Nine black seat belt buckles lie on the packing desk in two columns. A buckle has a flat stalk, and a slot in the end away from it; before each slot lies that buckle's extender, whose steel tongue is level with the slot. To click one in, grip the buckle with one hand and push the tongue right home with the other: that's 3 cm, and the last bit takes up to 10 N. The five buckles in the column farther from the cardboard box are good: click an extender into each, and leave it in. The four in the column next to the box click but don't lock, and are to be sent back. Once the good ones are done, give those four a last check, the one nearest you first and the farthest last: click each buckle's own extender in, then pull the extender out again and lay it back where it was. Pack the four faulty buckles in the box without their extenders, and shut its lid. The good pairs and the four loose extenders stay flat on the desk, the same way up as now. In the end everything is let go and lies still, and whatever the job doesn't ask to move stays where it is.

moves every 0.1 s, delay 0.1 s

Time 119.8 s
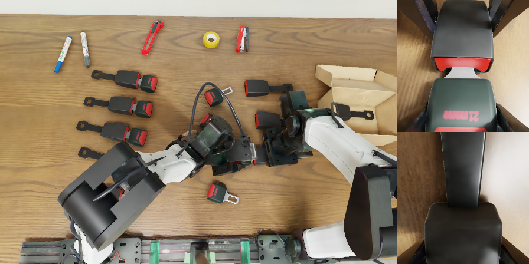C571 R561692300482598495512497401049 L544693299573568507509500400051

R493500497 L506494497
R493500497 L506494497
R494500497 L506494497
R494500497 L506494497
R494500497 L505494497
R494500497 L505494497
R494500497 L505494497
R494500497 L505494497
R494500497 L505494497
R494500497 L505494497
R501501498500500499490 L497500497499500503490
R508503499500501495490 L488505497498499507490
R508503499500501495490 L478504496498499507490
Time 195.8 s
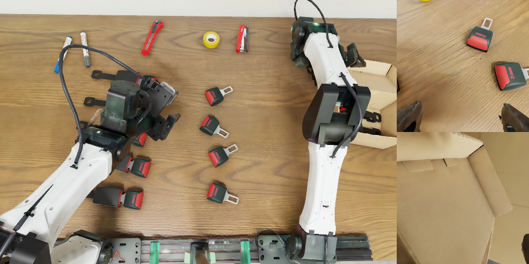C571 R625673360592539492539408500095 L492664326551565557575500434067

R504460536507491495500
R504458538505490497500
R504456537504489497500
R502455529502489498500
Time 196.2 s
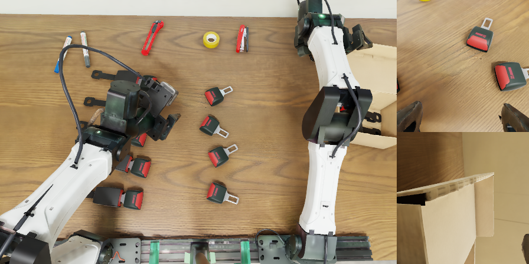C571 R627663371594535503535406494095 L492664326551565557575500434067

R500453518499490499500
R499444504500493500500
R498435495504495500500
R497433482505498500500
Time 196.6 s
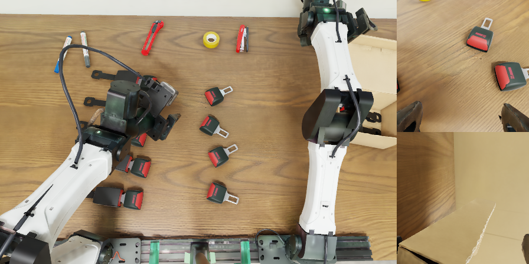C571 R627656376594534510534406502095 L492664326551565557575500434067

R495427472507500500500
R494433463507503500500
R494445458507506500500
R494459455507509500500
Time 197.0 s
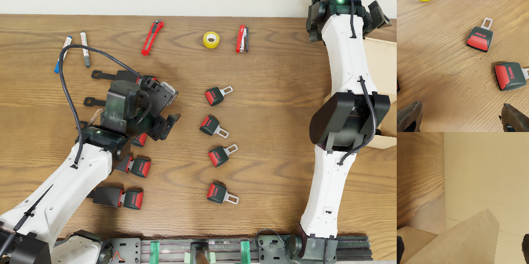C571 R626643367593536508535407507095 L492664326551565557575500434067

R494467454509511499500
R494477454511511500500
R492482454514511502500
R492491453514509506500
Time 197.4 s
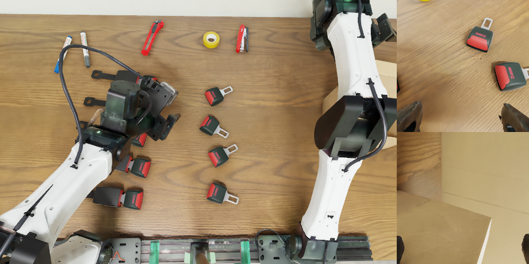C571 R625640352593536496536407510095 L492664326551565557575500434067

R491499454515508509500
R491511458514505512500
R492520463514504513500
R493527470511502513500
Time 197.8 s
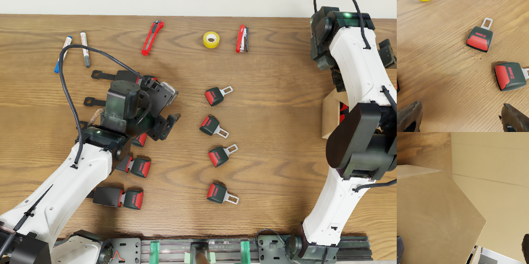C571 R623645337590542492542409502095 L492664326551565557575500434067

R494530475508502513500
R497526482507502511500
R498522486506501509500
R499512491506501507500
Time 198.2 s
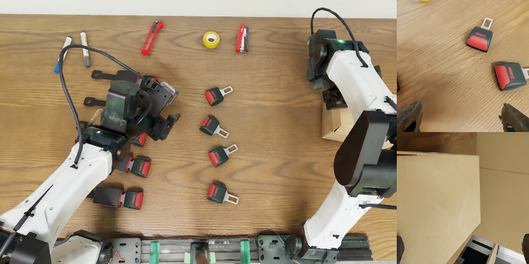C571 R621658330586551492551414498095 L492664326551565557575500434067

R499504494506501506500
R499504495504501506500
R499504496503501506500
R499504496502501506500
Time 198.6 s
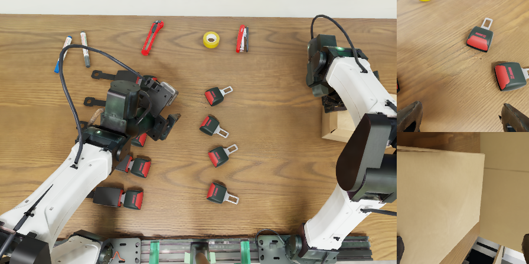C571 R621660329586551494551414495095 L492664326551565557575500434067

R499503496502501506500
R499504496502501506500
R499504496502501506500
R498503496502500505500
R498503497501500504500
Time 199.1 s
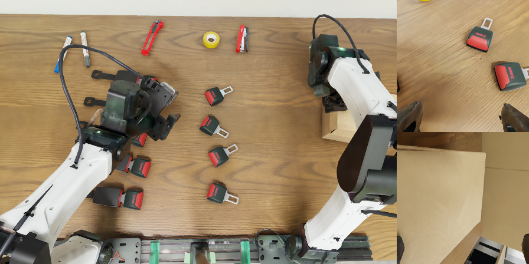C571 R621660329585553494553415493095 L492664326551565557575500434067

R498503499
R498502500
R498502500
R498502500
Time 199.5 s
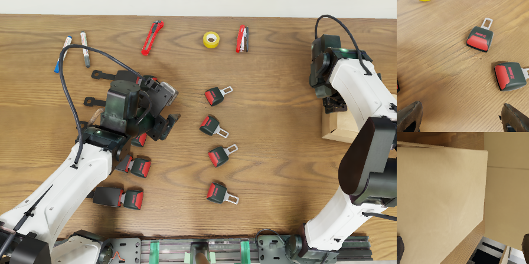C571 R621660328584554494554416492095 L492664326551565557575500434067

R498501500
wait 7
R497493500501500502500
R495485500501500503500
R482471499505497509500
R472456502511494512500
R453454503522489516500
